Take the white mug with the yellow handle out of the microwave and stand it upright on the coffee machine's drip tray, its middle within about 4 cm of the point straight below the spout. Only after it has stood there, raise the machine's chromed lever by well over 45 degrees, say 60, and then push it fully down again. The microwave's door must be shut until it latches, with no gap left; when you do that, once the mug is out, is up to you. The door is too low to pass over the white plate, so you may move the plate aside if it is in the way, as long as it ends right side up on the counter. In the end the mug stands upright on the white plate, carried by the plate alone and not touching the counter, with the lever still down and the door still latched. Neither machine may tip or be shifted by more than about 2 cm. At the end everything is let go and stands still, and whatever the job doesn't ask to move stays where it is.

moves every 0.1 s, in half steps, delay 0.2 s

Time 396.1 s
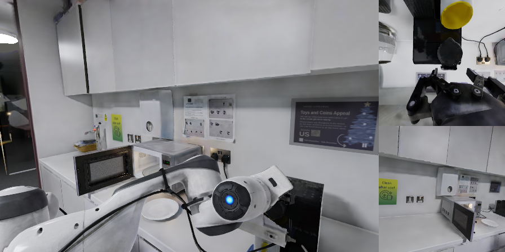C508 R569578397558534574421501562084e416568329

R513504495
R513504498
R510504502
R508502503
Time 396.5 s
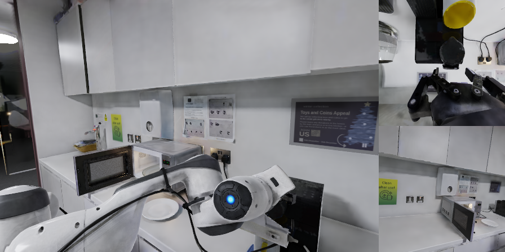C508 R570578395559534573422501562081e417568330

R504502503
hold
R499502498501500502460
R497502499500500500460
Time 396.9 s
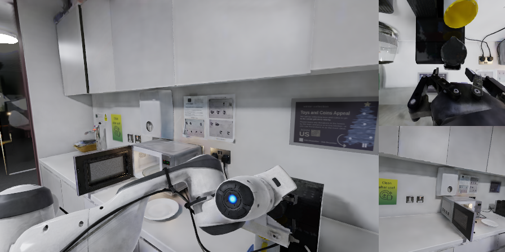C508 R571578396559534573422500563081e418568331

R497502499500500500460
R498502501500500500460
R498502501500500500460
R497500499500500500460
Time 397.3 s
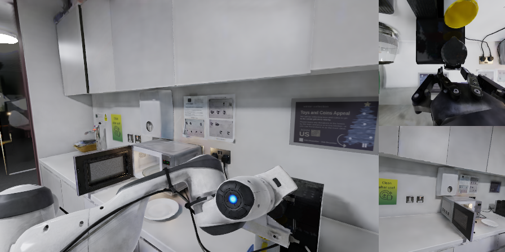C508 R571578396559535573423500563058e418568331

R497500499500500500460
R497500499500500500460
hold
hold
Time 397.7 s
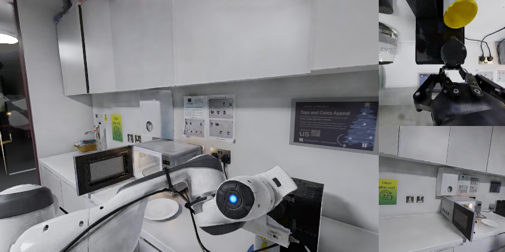C508 R571578396559535573422500563050e418568331

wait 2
R498488501
R499476503496500502490
R504458507496500504490
R509440513492500506490
R516426523490500507490
R526414534490500507490
R533414544491500504490
R540420554493500504490
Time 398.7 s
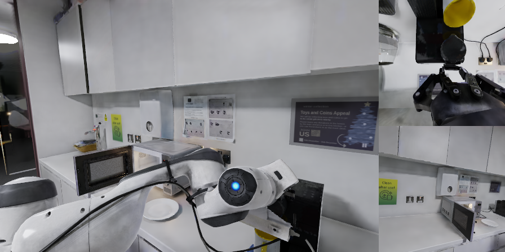C508 R571575396557540571422499563050e419564334

R543434554495500503490
R542450553
R533466544
R525478532
